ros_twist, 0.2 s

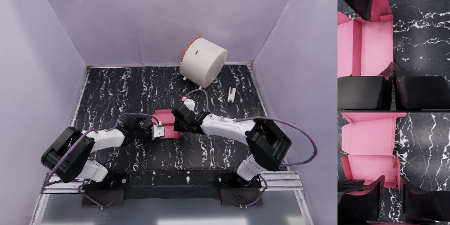R 260 -38 60, 55 20 -81, 3 -98 -22, 34. L 208 70 28, 11 -81 -57, -99 -4 -13, 1. Camera -127 16 856, 51 0 -86, -1 -100 0

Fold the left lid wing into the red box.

right_twist: {linear: {x: 0.000, y: 0.079, z: -0.004}, angular: {x: 0.00, y: 0.00, z: 0.00}}
right_gripper: {position: 0.034}
left_twist: {linear: {x: 0.000, y: 0.000, z: 0.000}, angular: {x: 0.00, y: 0.00, z: 0.00}}
left_gripper: {position: 0.000}
